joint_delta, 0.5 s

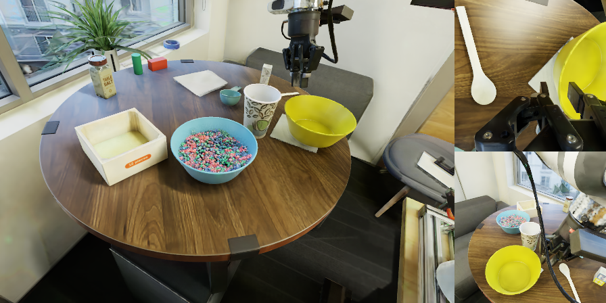R joints -13 20 -7 -89 10 88 -76, 548 -145 99, -29 23 -93, -76 54 37, 31. Camera 409 500 391, 34 -66 -67, -85 -53 9

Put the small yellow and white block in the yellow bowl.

R498582520626353618188525
